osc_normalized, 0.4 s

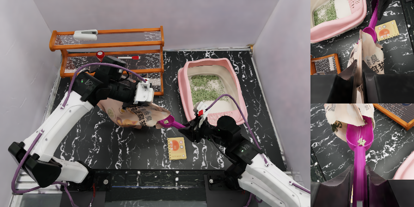R 178 -94 167, 52 81 -27, 82 -56 -13, 20. L 218 46 289, 2 -82 -57, -95 17 -28, 6. Camera -166 10 934, 51 1 -86, 0 -100 -1

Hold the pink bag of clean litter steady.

[0.001, -0.002, 0.002, 0.002, -0.010, -0.007, 1.00, 0.009, 0.007, -0.002, 0.003, 0.002, 0.008, 1.00]
